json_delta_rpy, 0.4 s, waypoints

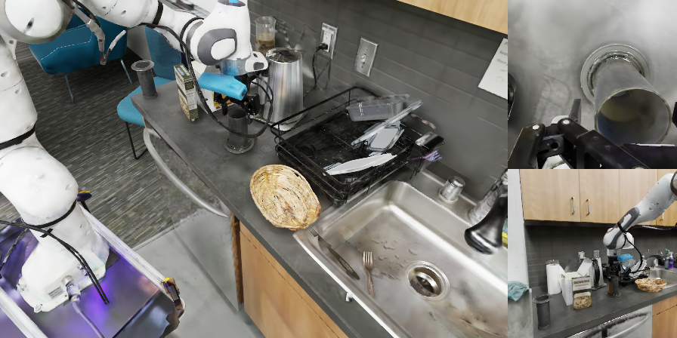R 546 -104 228, 0 -1 -100, -10 99 -1, 89. Camera -109 -656 851, 57 43 -70, 59 -80 0

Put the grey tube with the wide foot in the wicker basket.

{"arm": {"position": {"x": 1.7, "y": 1.0, "z": -1.0}, "rotation": {"roll": 0.5, "pitch": -0.2, "yaw": 0.1}}}
